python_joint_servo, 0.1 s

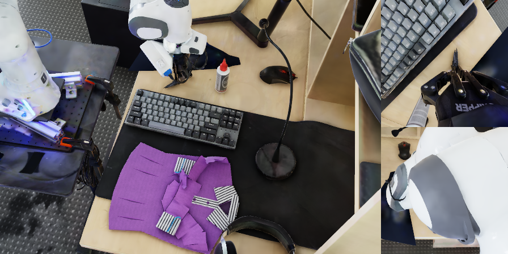R joints 36 21 -12 -143 15 164 -32, 435 164 19, 0 0 -100, -65 76 0, 15. Camera 608 -701 1120, -8 52 -85, 99 16 1
arm.servo_j([0.621, 0.375, -0.213, -2.492, 0.266, 2.854, -0.557])
arm.gripper.move(0.015)

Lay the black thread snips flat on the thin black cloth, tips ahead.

arm.servo_j([0.649, 0.325, -0.245, -2.507, 0.231, 2.816, -0.526])
arm.gripper.move(0.014)
